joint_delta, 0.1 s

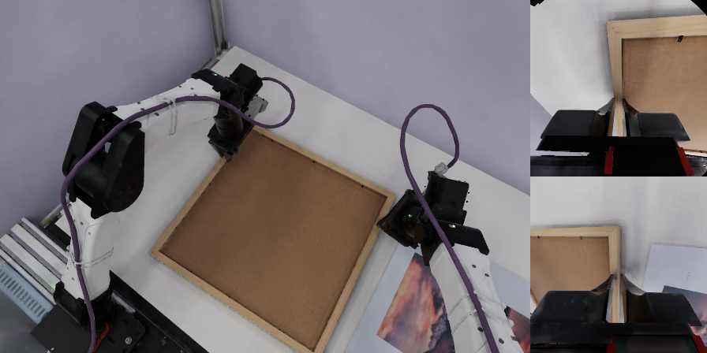R joints 19 132 104 -30 -7 23, 497 -89 31, 44 30 -85, 4 -95 -31, 16. L joints -1 129 104 -55 -5 -1, 444 318 26, 18 8 -98, 2 -100 -8, 16. Camera 137 -6 756, 37 26 -89, 57 -82 0

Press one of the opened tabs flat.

R517519494485481507501 L497515487509536491484
